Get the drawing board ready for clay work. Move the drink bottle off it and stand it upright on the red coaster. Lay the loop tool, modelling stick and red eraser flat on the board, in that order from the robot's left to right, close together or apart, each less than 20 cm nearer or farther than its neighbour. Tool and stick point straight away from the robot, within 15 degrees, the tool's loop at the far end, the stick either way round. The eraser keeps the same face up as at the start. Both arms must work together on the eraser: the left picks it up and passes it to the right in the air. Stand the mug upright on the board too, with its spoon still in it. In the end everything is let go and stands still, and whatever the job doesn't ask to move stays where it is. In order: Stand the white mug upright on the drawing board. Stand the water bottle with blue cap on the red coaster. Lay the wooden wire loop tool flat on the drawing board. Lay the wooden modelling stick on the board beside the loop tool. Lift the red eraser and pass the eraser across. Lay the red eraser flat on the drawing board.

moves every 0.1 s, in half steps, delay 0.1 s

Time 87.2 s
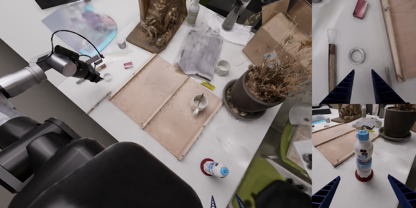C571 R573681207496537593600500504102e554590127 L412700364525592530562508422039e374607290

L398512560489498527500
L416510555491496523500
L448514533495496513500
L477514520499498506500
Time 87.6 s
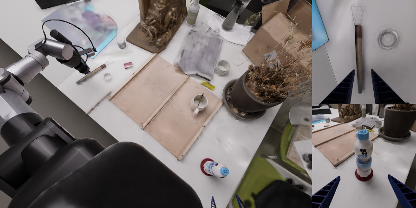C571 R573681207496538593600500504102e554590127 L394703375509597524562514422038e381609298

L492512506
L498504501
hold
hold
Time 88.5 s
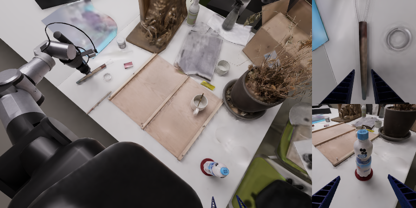C571 R573681207496538593600500504102e554589127 L394713377508597524561514422038e387616301

L503542512
L501524509
L501512504
L499504503500500500462
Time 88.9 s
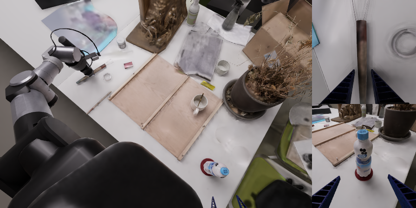C571 R573681207496538593600500504102e554589127 L394718378508597524561514422038e393622303

L501504502500500500462
L501502502500500500477
L500502500500500500477
L502502499500500500477
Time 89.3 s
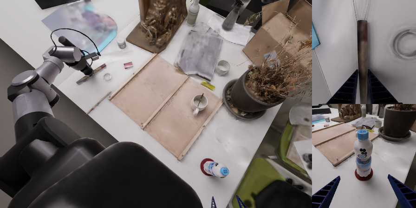C571 R573681207496538593600500504102e554589127 L394719379508597524561514422024e393622304

hold
hold
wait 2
L499484498
L501466497
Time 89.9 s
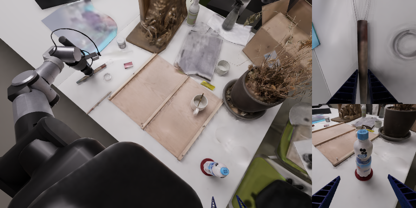C571 R573681207496538593600500504102e554589127 L394717378508597523562514422024e391619303

L521432495500494500490
L545410488500488500490
L579422478503492501490
L603444466501492502490
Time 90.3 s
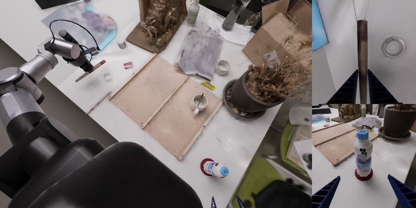C571 R573681207496538593600500504102e554589127 L403703376505597525568515429024e386613302

L617466459500494500490
L619476462502494499490
L623488460500496500490
L624496462500496500490
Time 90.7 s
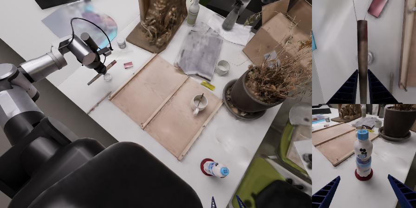C571 R573681207496538593600500504102e554589127 L426699367503597525573515434024e387612303

L624504462501496497490
L621510461501496497490
L619520462
L618528463500498500490
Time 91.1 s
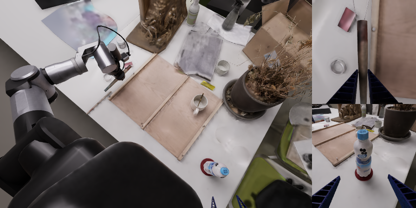C571 R573681207496538593600500504102e554589127 L451702359503597525576514437024e398621307

L598544470
L578554476500498500490
L541554486
L519550496
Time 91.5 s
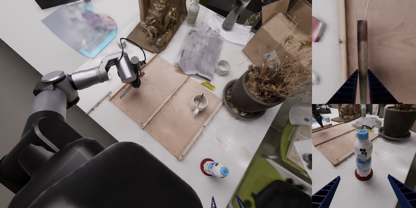C571 R573681207496538593600500504102e554589127 L467713353503597524577513438024e410631308

L502532503
L501516502
L499504506503500501517
L501502504503500501517
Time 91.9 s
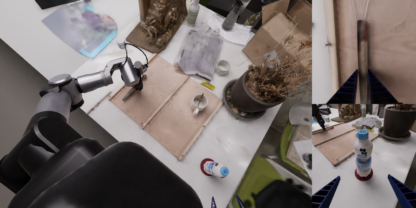C571 R573681207496538593600500504102e554589127 L467718353502597525577514438025e413634307

L499500503500500500514
hold
L499498503
L501496504
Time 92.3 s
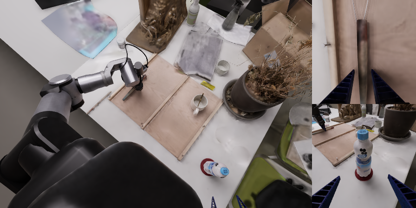C571 R573681207496538593600500504102e554589127 L468718353502597525577514438039e413634306

L501496504
L499498503
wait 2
L497484495497500502500
L493470490492500503500
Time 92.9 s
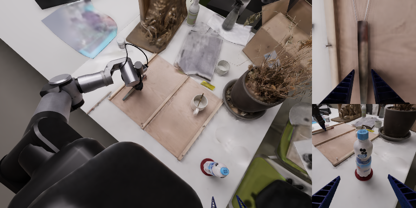C571 R573681207496538593600500504102e554589127 L467717352501597523577514438039e412632307

L465454478482502505500
L432446464471504510500
L406454462472502512500
L399468458476500511500
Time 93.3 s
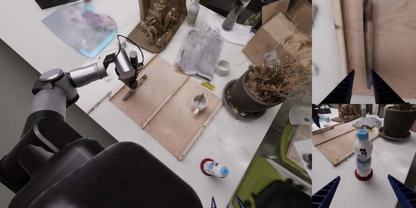C571 R573681207496538593600500504102e554589127 L455707346496600506575507435039e406626308

L389480454478500510500
L390484456480502509500
L388488456484500508500
L388492456486500507500e434442477
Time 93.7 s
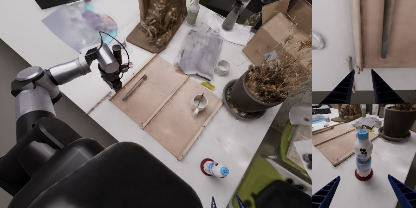C571 R573681207496538593600500504102e554589127 L432703337489599491575502433039e394618306

L401500461489500505500e445448479
L411506466492500506500
L449512474495500503500
L474514486
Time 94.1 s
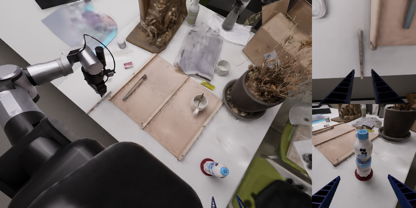C571 R573681207496538593600500504102e554589127 L415703330486598485575501433039e385611302

L493510493
L498504497
hold
hold
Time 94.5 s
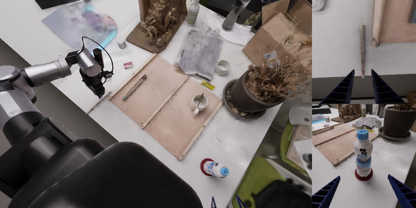C571 R573681207496538593600500504102e554589127 L414704330486598485575501433039e384611301

L498512497
L497522495
L490544490
L487562487
L485558486
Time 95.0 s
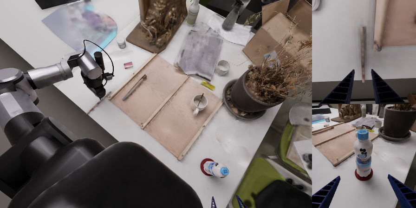C571 R573681207496538593600500504102e554589127 L413712329486598486574501433039e384614300

L489546488
L493528493
L497514495
L497506499498500501461
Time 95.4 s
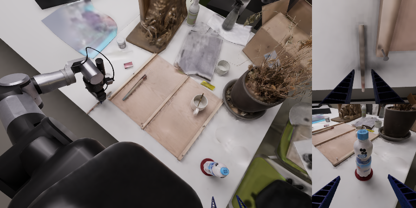C571 R573681207496538593600500504102e554589127 L412719327486598485575501433039e385619298

L499506498498500501461
L500502500500500500476
L501502497500500500489
L501502497500500500489
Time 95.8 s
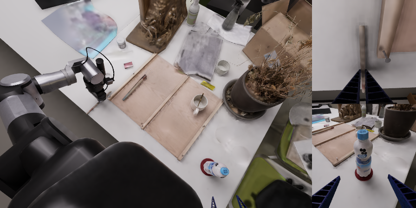C571 R573681207496538593600500504102e554589127 L412719327486598485574501433012e385618299

L499502498500500500489
L499484498
L502466499
L527434504
L551412507500496500490
L591428516
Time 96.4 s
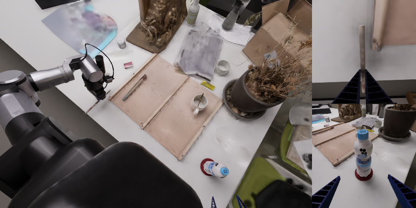C571 R573681207496538593600500504102e554589127 L416707327486598484576500435012e387616301

L616454518502498499490
L631478515
L629490519502498499490
L629504516
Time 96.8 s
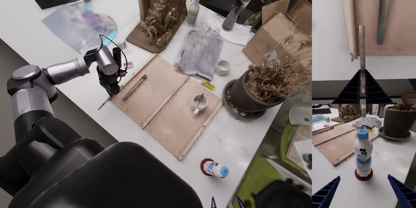C571 R573681207496538593600500504102e554589127 L441702330486598484577501436012e401620309

L628512517e612514537
L625520514e618506531
L622526519501498502490
L608538513
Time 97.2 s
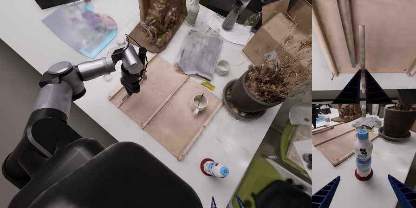C571 R573681207496538593600500504102e554589127 L468706333486598484577500437012e424625314

L593542512
L557546509
L532544507
L508530504
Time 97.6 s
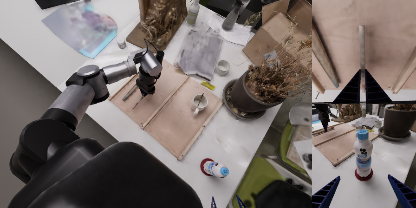C571 R573681207496538593600500504102e554589127 L482716335487598484578501437012e442628312

L503516501
L499506503500498500522
L501502502500500500522e502492506
L501500502500500500517
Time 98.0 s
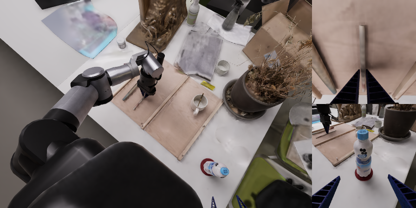C571 R573681207496538593600500504102e554589127 L482718334487598484578500437030e445629311

L498498504
hold
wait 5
L502484506502498499500
L501468512503496498500
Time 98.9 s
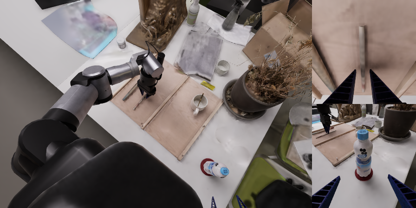C571 R573681207496538593600500504102e554589127 L482717335486598484579501438032e441627313

L491460537520480487507
L481460557535466476507
L466472564541462475523
L470484562545460477520
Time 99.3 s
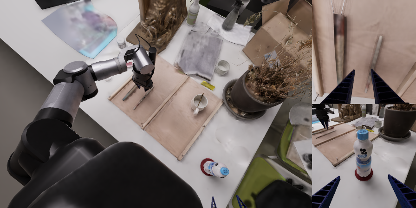C571 R573681207496538593600500504102e554589127 L478709347501600505591501458047e425625314

L464492561548460482529
L464494558548460485520
L463498559548460489519
L462500562549460493510
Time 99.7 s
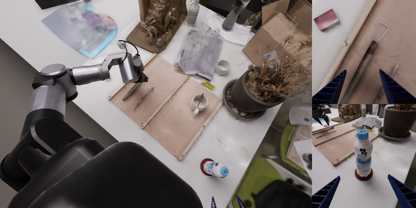C571 R573681207496538593600500504102e554589127 L470707362503590543600501491079e411626311

L460506559548460499505
L457508558547458505500
L461512556542462508500
L466514552536468510500
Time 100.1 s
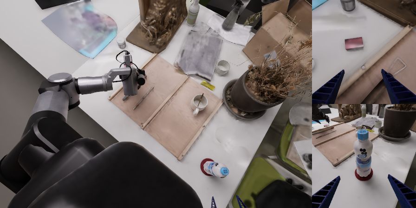C571 R573681207496538593600500504102e554589127 L461708377482567572597500524084e415634306

L477512537521480505500
L486514522508490504500
L493506512
hold
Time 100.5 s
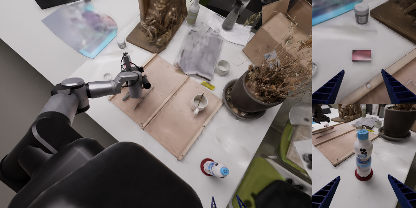C571 R573681207496538593600500504102e554589127 L458709381475562575595501531084e420638305

hold
hold
L498508508
L494514516500502500500
L484528530
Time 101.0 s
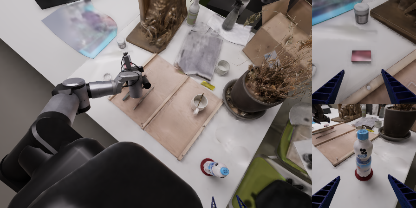C571 R573681207496538593600500504102e554589127 L457711383476562575595500531084e421638305

L478540542500502500500
L478538539
L481530532
L492516520
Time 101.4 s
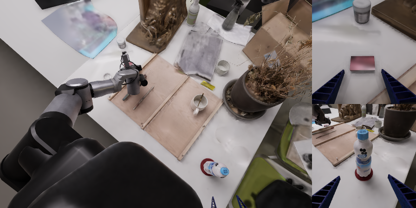C571 R573681207496538593600500504102e554589127 L454718390477562575595499530084e424639305

L493508512
L501504504500502500460
L500502500500502500460
L500502500500502500460
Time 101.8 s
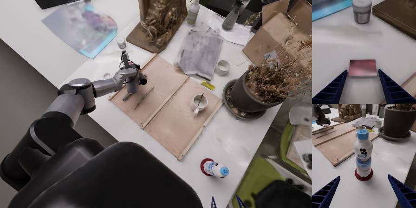C571 R573681207496538593600500504102e554589127 L453719392477562575596499530058e426639305

L497502499500500500460
L497502499498500501460
L497502499498500501460
R502492513 L499482498
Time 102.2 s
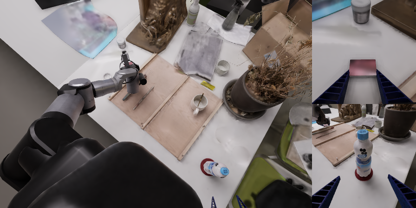C571 R573681207496538593600500504102e555588127 L453719392477562575596500529058e423638305

R506484527 L499464498
R509466559500496500500 L519434475502518499490
R510454583500492500500 L536418446502534499490
R502450603500486500500 L556432411499552498490
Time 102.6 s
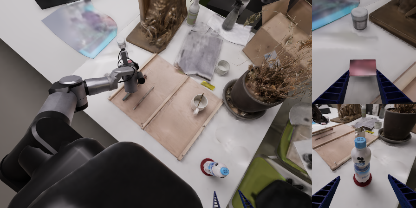C571 R575675218494538592600500507102e559586131 L455707387485561578598500519058e414634306

R495456607499484498500 L569448392499564498490
R484462612499478498494 L570468380498568501490
R477468612497474499494 L571474377497570499490
R473480596497472499491 L570482375497570499490e439466478
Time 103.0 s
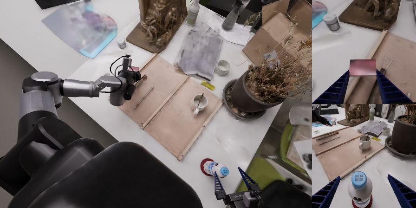C571 R573668240481541589598500521098e569583140 L470698365523561576596500471058e397625304

R479490565499478498494 L540492427498540501490e467488484
R479496562498478497500 L538492428499538498490
R482494556498482497500 L529488454502528499490
R473496564498474497494 L537496426498538501490
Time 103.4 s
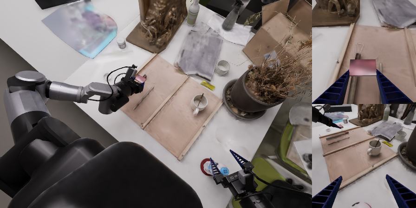C571 R568667253467543584593500536094e576587149 L478696350544561565583500444058e390619302

R475504548499478498494 L530496448500530500490
R465502570498468497500 L537496426498540501490
R443518580492454496500 L555494400500560500490
R433522594496444493500 L569492381500568500490
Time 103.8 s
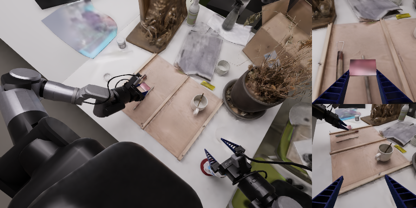C571 R559670265448547571581501559089e581597162 L487695333563562547560500420058e388616303

R428532583496442493500 L565496383500566500490
R427538574496442491500 L570494382499568498490e523492523
R422548563495440489500 L567498385500568500490
R419554555495440489500 L569498388502566499490
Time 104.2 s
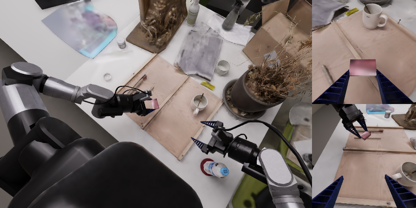C571 R542678280425553540548500588089e584611190 L501695308578562510514499401058e394612308

R429550541497454492500 L562502402502556499490
R441546531498466494500 L556504418500548500490
R462534516497480495500 L538506450500530500490
R478516510499494498500 L524506479502514499490
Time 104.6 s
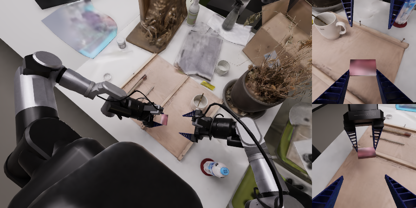C571 R529687286420557518522500597089e578617211 L512696291577562484480499402058e406611315

R495508503 L510506493
R496504501 L505500497
hold
hold
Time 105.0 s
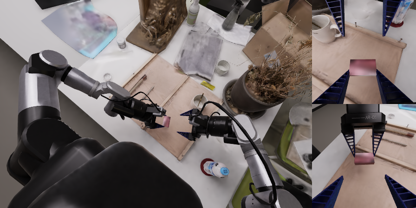C571 R528688286420557518522500597089e576618214 L513697290577562482478500402058e409611316

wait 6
R489506502
R479512505
R460522508
R447532514500498500500
R447530512
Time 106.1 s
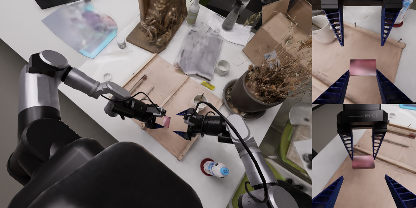C571 R519693289420557518521499598089e574621216 L513697290577562482478500402058e409611316

R462526509
R481518504
R489510502
R498504501499502498460
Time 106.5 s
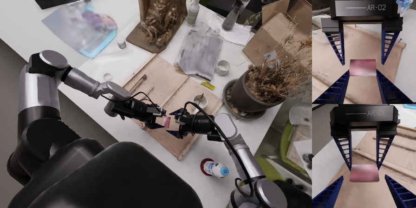C571 R515696290420557518521499598089e571623218 L513697290577562482478500402058e409611317

R498502501499500498460
R500500500500500500460
R501498502500500500460
R501498502500500500460
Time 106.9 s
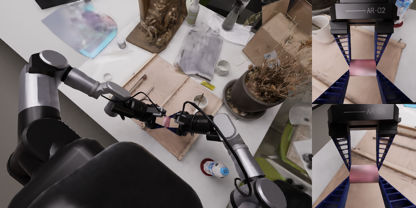C571 R514697290420558518522500598058e571623218 L513697290577562482478499402058e409611317

R501498502500500500460
L501500502500500500530
L501500502500500500530
L500502500500500500525
